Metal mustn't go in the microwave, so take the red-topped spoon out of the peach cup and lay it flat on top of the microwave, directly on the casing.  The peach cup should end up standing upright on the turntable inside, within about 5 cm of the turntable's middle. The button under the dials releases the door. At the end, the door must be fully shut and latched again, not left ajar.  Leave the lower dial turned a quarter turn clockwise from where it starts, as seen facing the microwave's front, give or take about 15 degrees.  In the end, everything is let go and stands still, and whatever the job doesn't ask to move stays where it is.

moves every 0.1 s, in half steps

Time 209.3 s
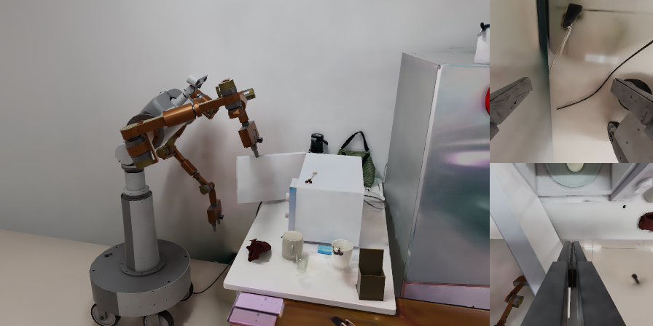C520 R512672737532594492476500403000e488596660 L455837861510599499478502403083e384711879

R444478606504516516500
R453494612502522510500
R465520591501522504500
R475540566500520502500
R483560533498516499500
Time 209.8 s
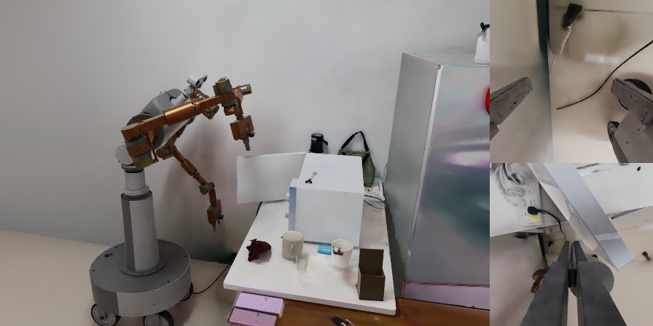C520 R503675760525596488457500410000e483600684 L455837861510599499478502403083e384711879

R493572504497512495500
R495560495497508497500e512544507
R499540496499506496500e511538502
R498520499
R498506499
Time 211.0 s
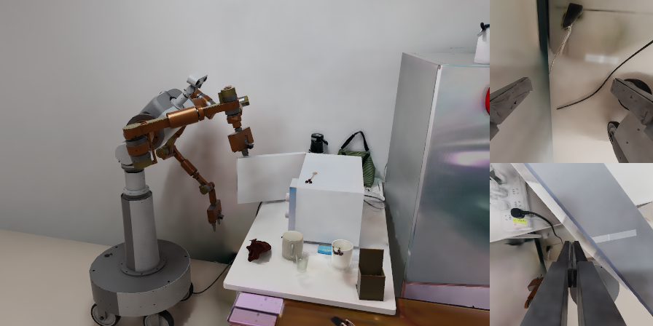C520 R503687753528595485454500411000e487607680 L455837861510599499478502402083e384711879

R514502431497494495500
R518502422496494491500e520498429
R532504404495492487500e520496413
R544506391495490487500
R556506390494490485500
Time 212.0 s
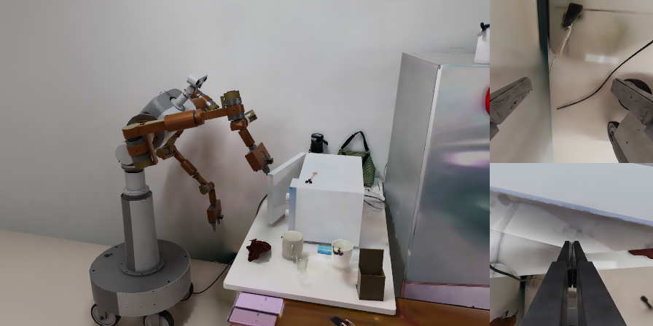C520 R531690704553583483471499404000e491603637 L454837861510599499478502402083e384711879

R569506444497492488500
R556504458497494488500
R549504466498494490500
R546504470498494492500
R540502478499496494500
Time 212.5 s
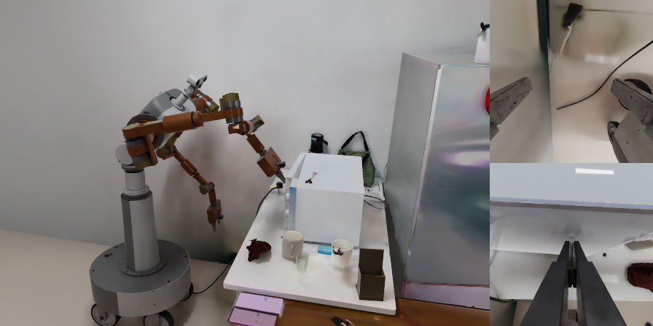C520 R545690695561578485477500403000e490603628 L455837861510599499478502402083e384711879

R528502489
R524500490
R521500493
R517500494
R514500497
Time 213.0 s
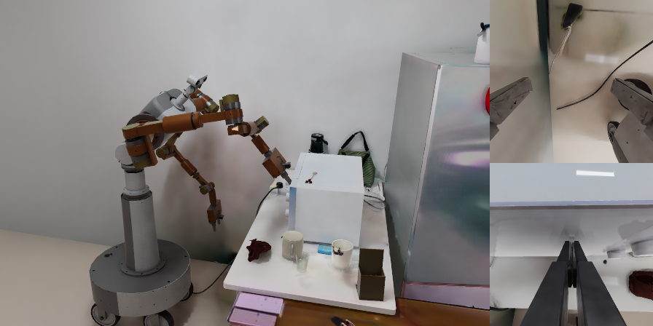C520 R550690693562577486477500403000e489604626 L455837861510599499478502403083e384711879

R508500498
hold
hold
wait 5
R489502498
R475504498
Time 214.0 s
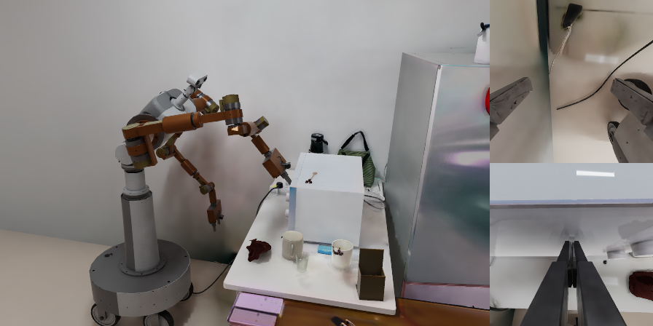C520 R550690693562577486477500403000e489604627 L455837861510599499478502403083e384711879

R449512492491496496500
R429520488482490492500
R440528482464480486515
R460532471448474480515
R473532465439470476520
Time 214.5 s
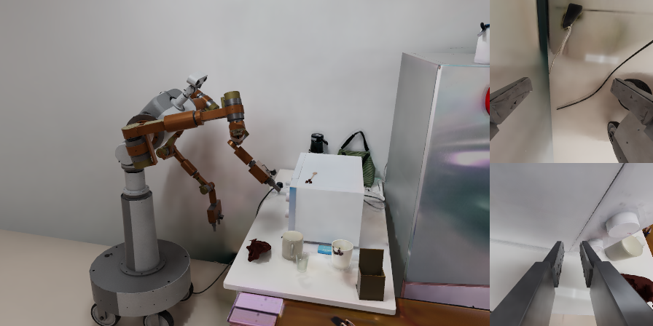C520 R537696686574561473490471405021e491604637 L455837861510599499478502403083e384711879

R475534467434466475514
R477536466434466473517
R475538467434466475513
R480540468435468477517e512590575
R483540465434470475513e510610557
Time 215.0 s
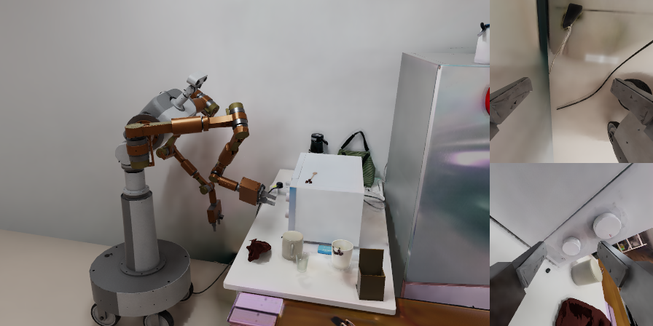C520 R531706676594522473501421439055e494619661 L455837861510599499478502403083e384711879

R493546465443480479500
R506548464448488480500
R510534473466494486500e500580500
R508524484480498493500e503554477
R503512489491500496500
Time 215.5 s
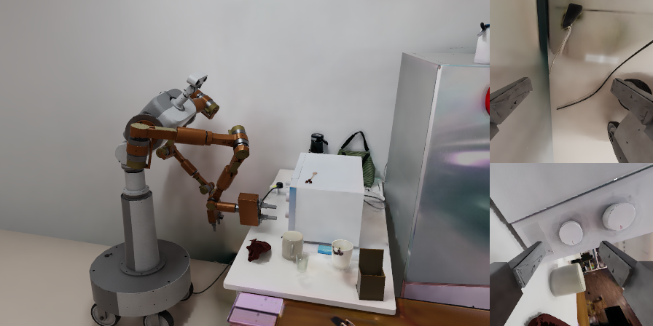C520 R533714669597500476493405470056e495639665 L455837861510599499478502403083e384711879

R499504496
hold
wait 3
R518500500
R536500497
R546498495500498500500
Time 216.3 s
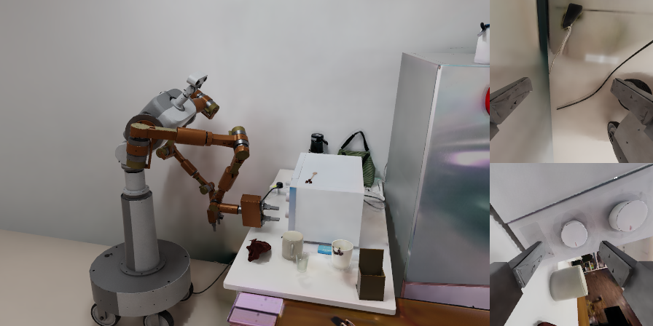C520 R537715668597501477493405470056e495640664 L455837861510599499478502403083e384711879

R548496494e505490462
R540496494e504496458
R533500490
R517500494498500500473
R504498499498500500473
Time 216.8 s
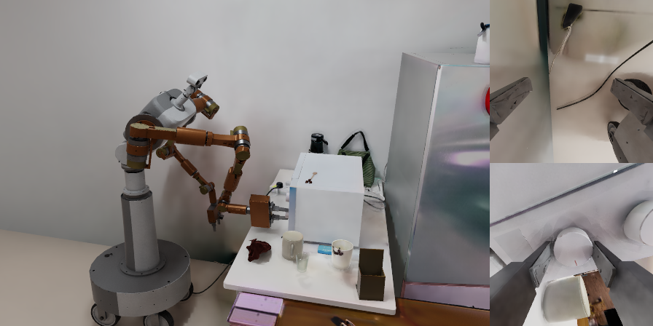C520 R545715666597500477493405470039e496638658 L455837861510599499478502403083e384711879

R500498500500500500490
R500500500500500500492
R500500500500500500492
R500502500500500500492
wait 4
R500500500510500498490
R500500500519500495490
R500500500539500491490
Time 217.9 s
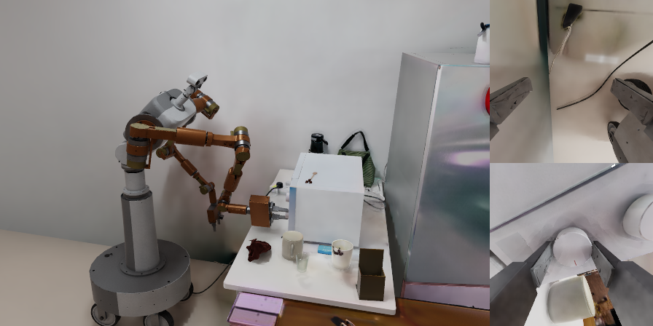C520 R545715666597500477490409459038e496639655 L455837861510599499478502403083e384711879

R500500500556500486490
R500500498567500486490e498526435
R501500496574500484490e496532425
R501500496576502482490
R499500496576502482490
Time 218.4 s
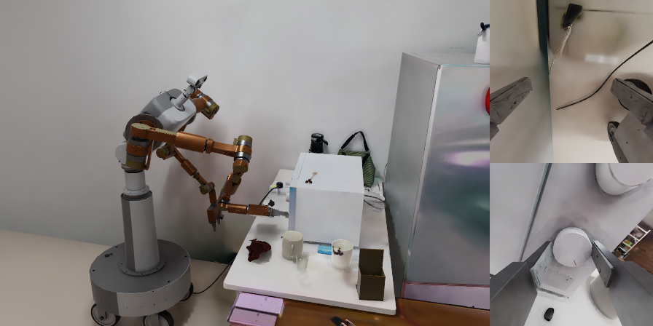C520 R545715666597500477479457412038e495646640 L455837861510599499478502403083e384711879

R499500496576500482490
R501500498578500481490
R500500498570500483490e481542441
R500500498561500487490e481540447
R499502496543502491490
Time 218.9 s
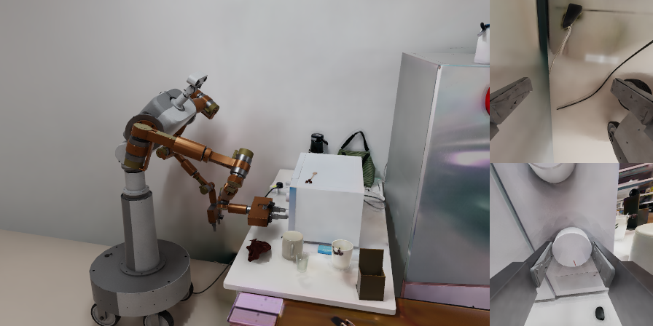C520 R545715667597500477478521405038e491655627 L455837861510599499478502403083e384711879

R499502496525502494490
R500500498512500497490
hold
hold
hold
hold
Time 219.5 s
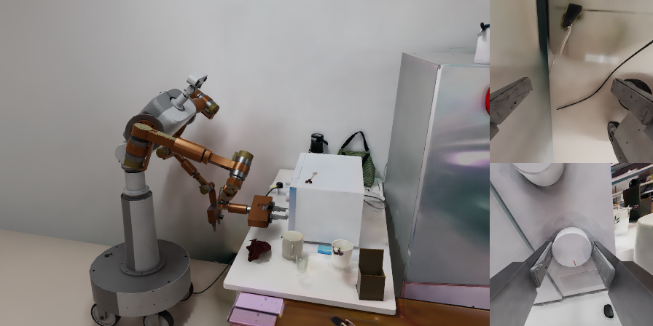C520 R545715667597501477478530407038e491656625 L455837861510599499478502403083e384711879

R500500500500500500517
R500500500500500500517
R500500500500500500506
hold
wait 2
R484500504
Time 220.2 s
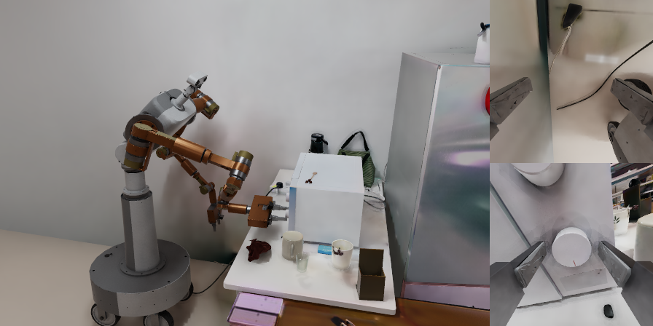C520 R545715666597500477478530407054e490656625 L455837861510599499478502403083e384711879

R469500508
R442502514
R418502520
R434500516e493534512
R456502513e493528506
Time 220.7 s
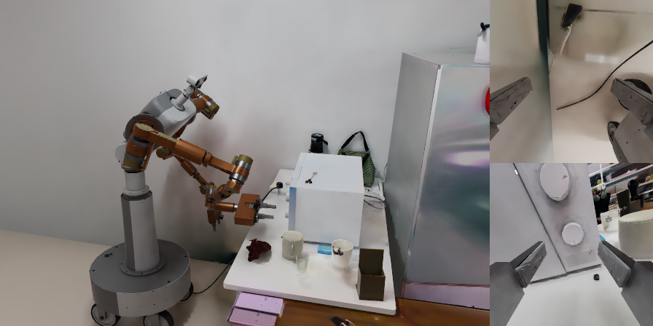C520 R530714670597500477478530407054e490661629 L455837861510599499478502403083e384711879

R481502505
R496500501
hold
hold
hold
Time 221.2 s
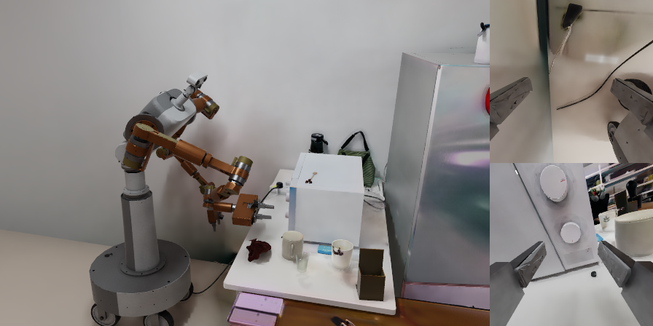C520 R529715670597500477478530407054e489663629 L455837861510599499478502403083e384711879

hold
hold
hold
hold
hold
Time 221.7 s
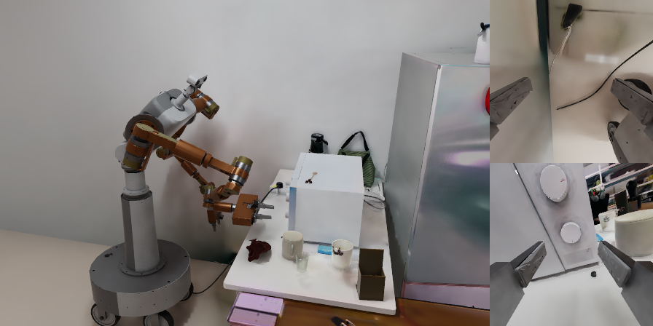C520 R529715670597500477478530407054e489663629 L455837861510599499478502403083e384711879

hold
hold
hold
hold
hold
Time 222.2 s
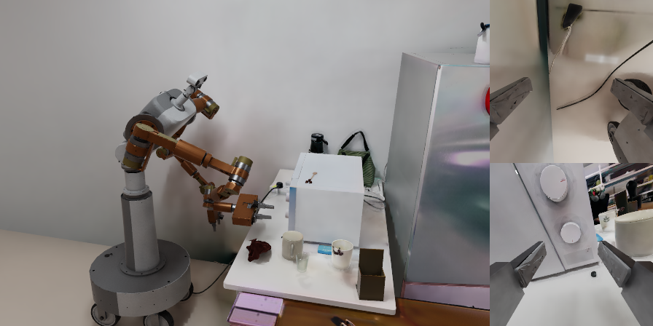C520 R529715670597500477478530407054e489663629 L455837861510599499478502403083e384711879

done
